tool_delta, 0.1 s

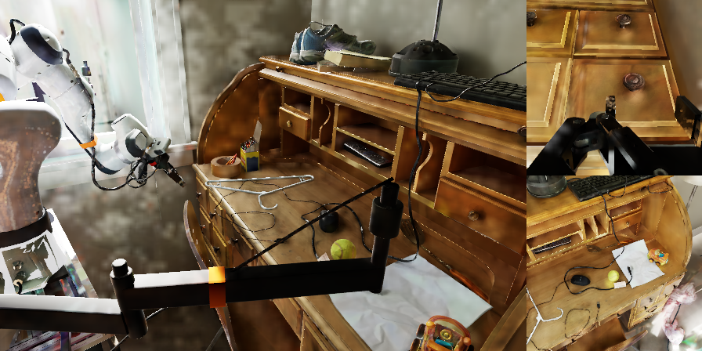R -330 612 1290, 49 83 26, -47 0 88, 60. Camera 751, 0 41 91, 100 0 0

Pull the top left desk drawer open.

R501497524503501503499
